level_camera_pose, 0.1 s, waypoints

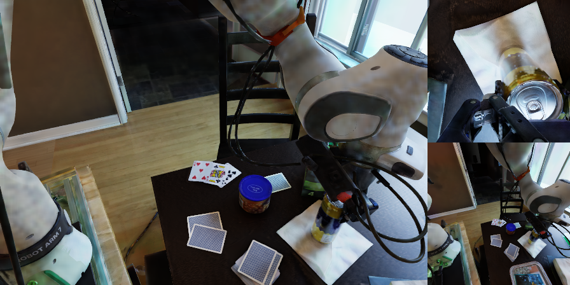R 250 494 353, -2 100 2, -21 -2 98, 59. Camera 623, -2 65 76, 100 3 0
R563624338498600502479498598059

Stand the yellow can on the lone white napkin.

R562624338499600500481500598044
